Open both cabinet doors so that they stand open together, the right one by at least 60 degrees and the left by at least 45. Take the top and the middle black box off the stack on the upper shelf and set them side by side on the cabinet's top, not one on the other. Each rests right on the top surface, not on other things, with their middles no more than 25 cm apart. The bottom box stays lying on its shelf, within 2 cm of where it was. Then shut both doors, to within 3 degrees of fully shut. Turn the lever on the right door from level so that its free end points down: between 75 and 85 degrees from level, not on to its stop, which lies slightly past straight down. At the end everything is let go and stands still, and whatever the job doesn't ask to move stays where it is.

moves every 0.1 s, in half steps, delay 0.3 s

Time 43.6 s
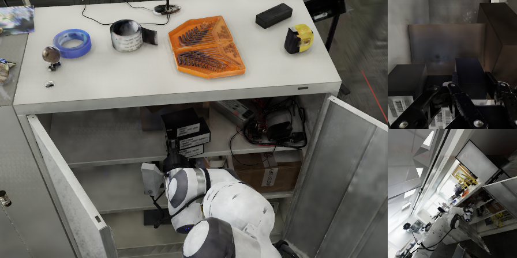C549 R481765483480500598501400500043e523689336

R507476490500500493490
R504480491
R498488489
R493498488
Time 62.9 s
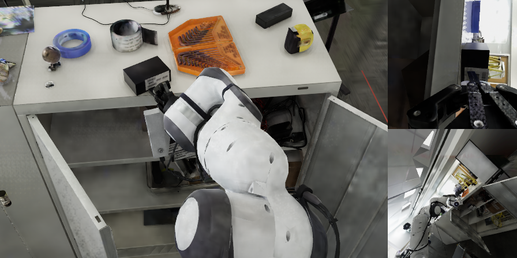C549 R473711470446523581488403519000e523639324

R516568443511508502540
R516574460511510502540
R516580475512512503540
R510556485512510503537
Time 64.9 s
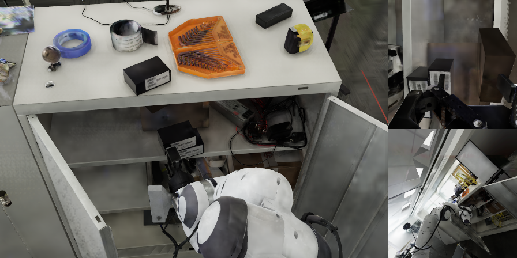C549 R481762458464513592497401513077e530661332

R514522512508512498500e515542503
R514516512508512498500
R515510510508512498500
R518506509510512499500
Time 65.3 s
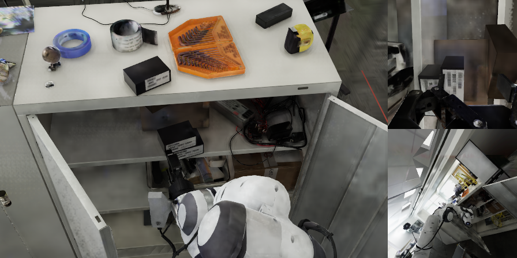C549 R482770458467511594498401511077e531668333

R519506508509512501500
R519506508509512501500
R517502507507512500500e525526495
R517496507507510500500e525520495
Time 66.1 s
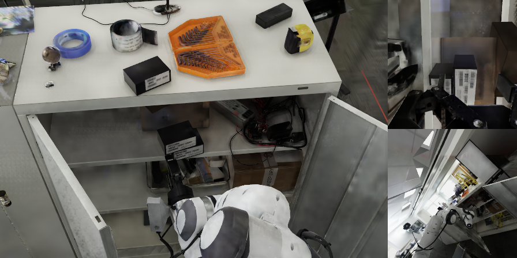C549 R482776459470510595498400510077e531675334

R512488503506506499500
R512494500503506499500
R508498498
hold
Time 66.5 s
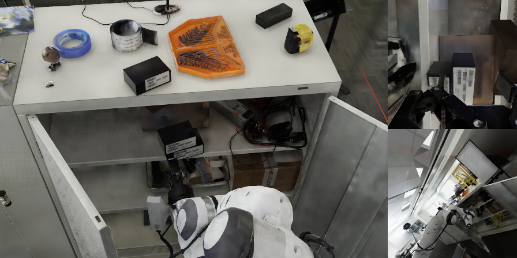C549 R483775460471509595498400509077e533676334

R498498496
R496498495
R496498495
R498498496
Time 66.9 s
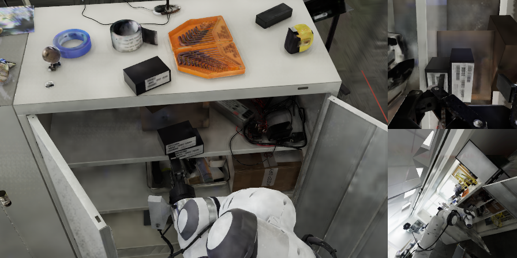C549 R485775460474508596498400507077e534676334

R498498496
hold
hold
hold
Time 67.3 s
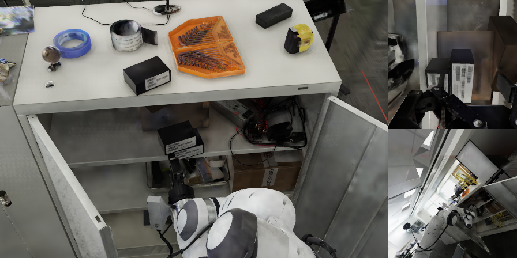C549 R484775460474508596498400507077e534676334

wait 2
R495502516504502501500
R491506528506504502500
R488512537507506500500
R486518536506506502500
R486522539506506502500e486564507
R489526538506506502500e490568505
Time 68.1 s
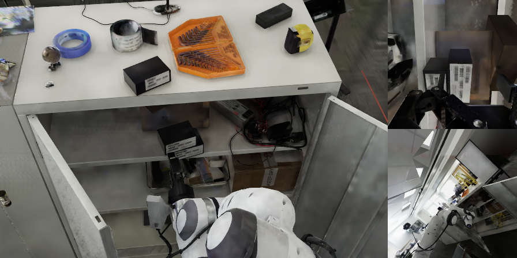C549 R484774460474506596499400506077e534676334

R495528537506506502500
R498530537504506501500
R499530535504506501500
R497526534504504501500
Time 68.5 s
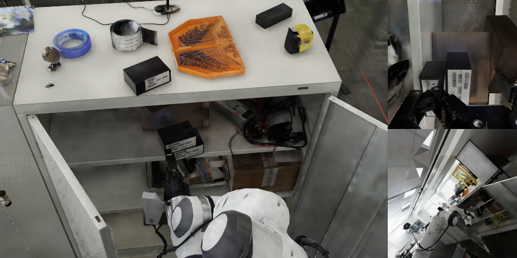C549 R482773464476504597499400503077e531680334

R494526534504504501500
R496524528
R497522522
R498520518
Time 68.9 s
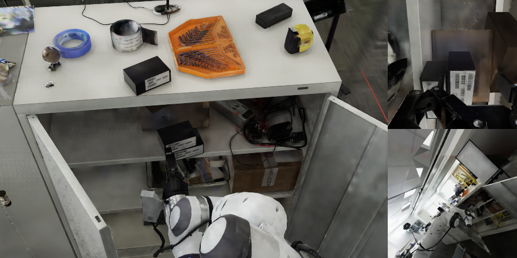C549 R481775467479502598500400502077e531684335

R500520514
R501518513
R501520513
R501518513
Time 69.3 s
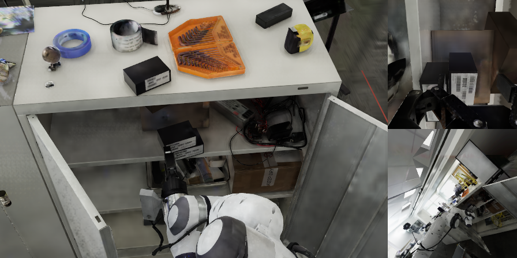C549 R481775468479501598500400501077e529687335

R502512511
R502504508
R501498506
R501496503
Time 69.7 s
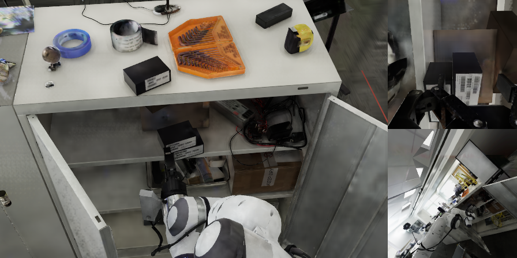C549 R481778469480500598500400501077e528689335

hold
hold
R498500496
R498498496
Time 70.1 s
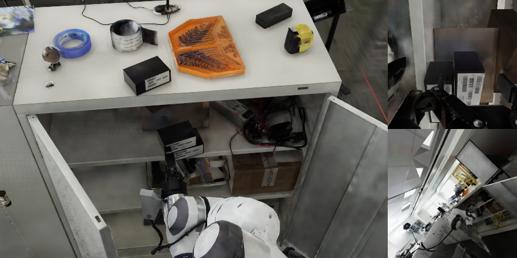C549 R481778470481500598500400500077e528690335

hold
hold
R497498508
R495498518
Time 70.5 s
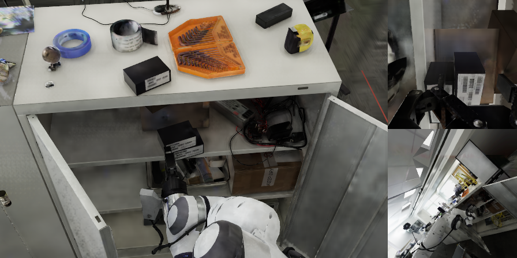C549 R481778470480500598500400500077e527690335

R494498527
R491498535
R489502538
R490506541
R492510538
R496512536
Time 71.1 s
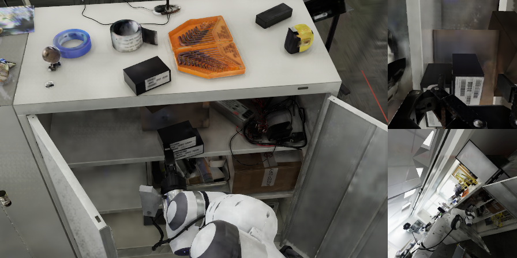C549 R480777472479501598499400501077e526691336

R500512526501502503460
R502512516501502503460
R503512509501502503460
R505510508501502503460
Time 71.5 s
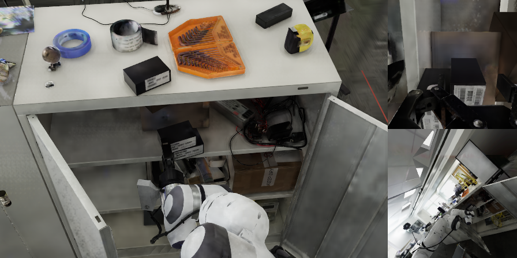C549 R478776477479501598499400501077e522693336

R506508506501502503460
R504506505501500503460
R504506505501500503460
R503506502501500503460
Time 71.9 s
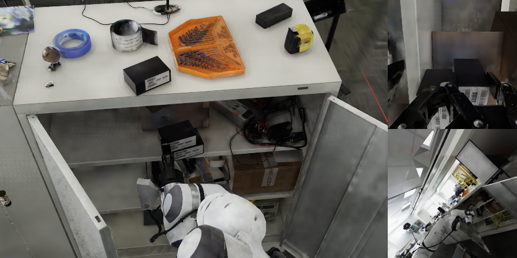C549 R478777478480501598498400501049e521695336

R502506501
R501506498
R502506497
R502506497
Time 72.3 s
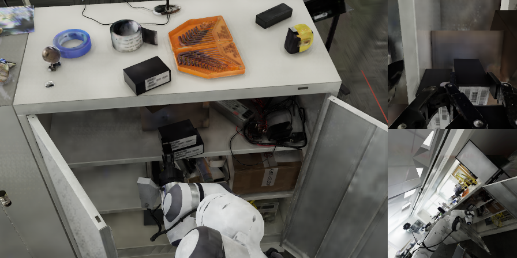C549 R478777479480501598499400500049e520696336

R499494494
R498484492
R497474491
R494464487
R494464487
R494464487
R495466490
R497466491
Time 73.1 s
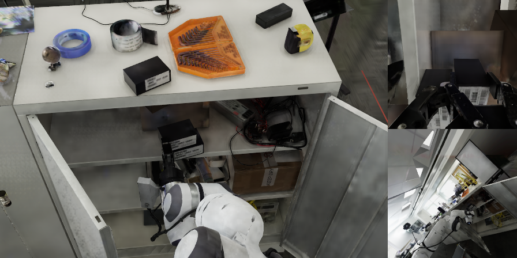C549 R478777479480500598500400500049e519697336

R498466492
R498466492
R495470490
R488484485
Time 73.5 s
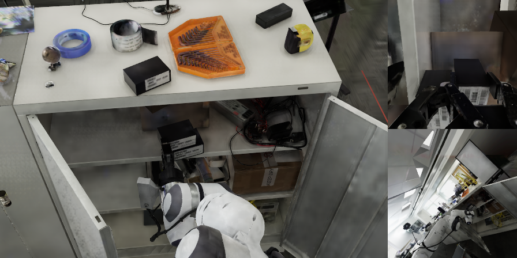C549 R478777479479501598500400501049e520695336

R482502481
R479516481
R483520486
R490514493
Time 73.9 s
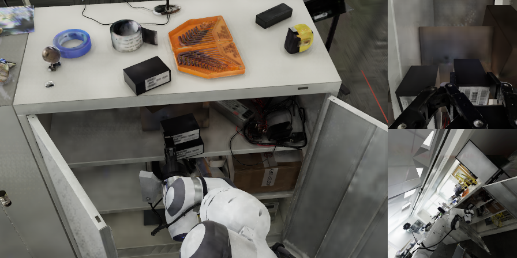C549 R480770480481500598500400500049e522691336

R499508502
R506502506
R507502507
R506502506
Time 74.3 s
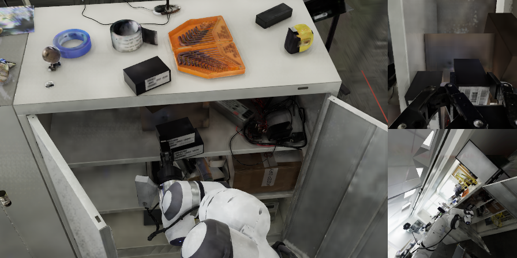C549 R477772477479501598500400501049e523690336

R503502507
R501502506
R498502506
R498504506
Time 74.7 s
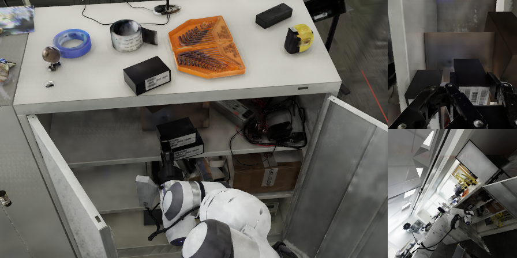C549 R478772477480501598500400501049e523690336

R497504505
R495504504
R493502503
R494500501
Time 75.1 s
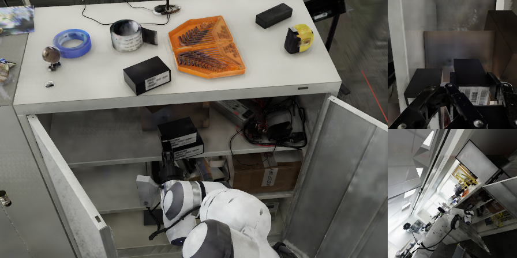C549 R479772478480501598500400501049e523691336

hold
hold
hold
hold
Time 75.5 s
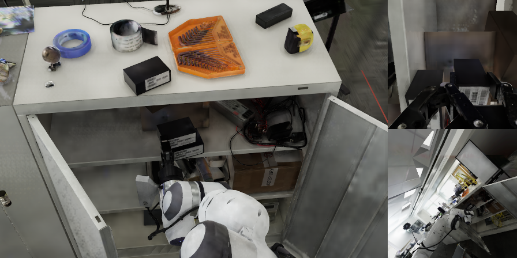C549 R478773478480500598500400500049e522691336

hold
R504494469
R506486439
R507484435
R510468416
R510452404e596420474
R509444398e599416469
R506422377
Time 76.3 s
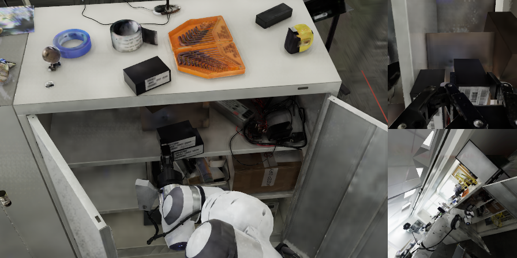C549 R478773474480500598501400500049e526689336

R504406359
R498420382
R491404379499492494490e577392448
R482390381499490494490e570384441
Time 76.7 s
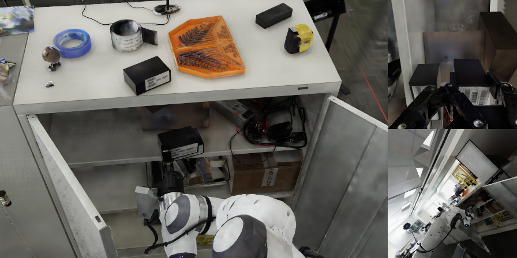C549 R479769466481500598502400501049e535684333

R465366393501484496490
R472390415502486494490
R460386426500482493490
R446380441498476492490
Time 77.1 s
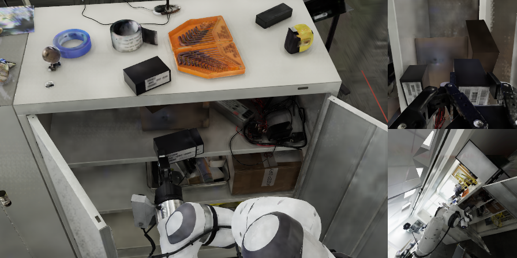C549 R477757451478500598503400501049e546671327

R429364451495470492490e496382455
R422352459495466492490e487378454
R421348460495466492490
R423352461497464493490
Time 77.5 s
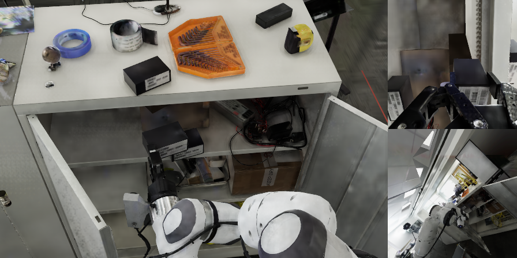C549 R472743445472499596503400500049e550662323

R421356460496464495490
R416370479496466495490
R411384501495470492490
R418422530497478493490e432460513
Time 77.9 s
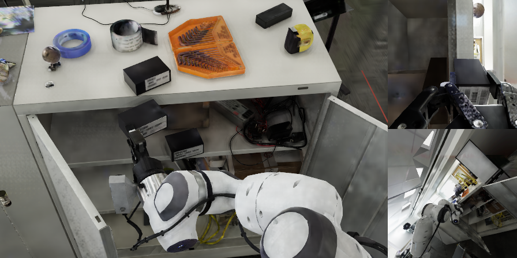C549 R458719442456500590501400500049e548648318

R423454555497486493490
R426478569498490496490
R448492557498494496490
R453500565
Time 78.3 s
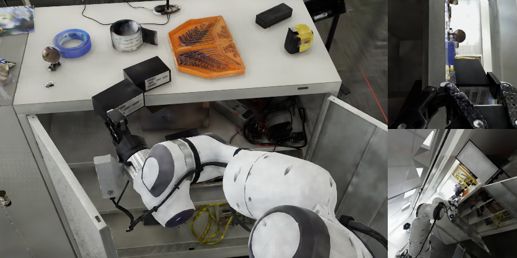C549 R446704443445501583500400501049e543641317

R459506566
R461510570
R462512566
R470510550
